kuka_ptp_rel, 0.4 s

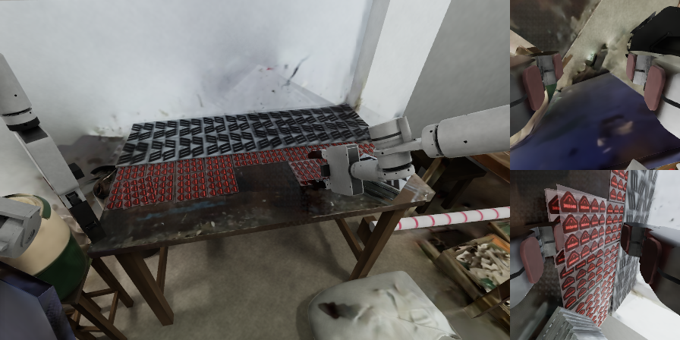R joints 16 89 -54 -68 51 22 10, 832 -223 69, 77 20 -61, 59 12 80, 92. L joints -150 -72 113 -107 -70 148 -22, 444 442 186, -6 -2 -100, -66 -75 5, 102. Torso joints 265. Base. Camera 61 0 698, 77 2 -64, 2 -100 0

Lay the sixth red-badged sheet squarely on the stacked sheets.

R: PTP_REL {A1 1.61, A2 -0.68, A3 0.11, A4 -2.40, A5 0.80, A6 0.39, A7 -0.67}
R: GRIP(98.7)
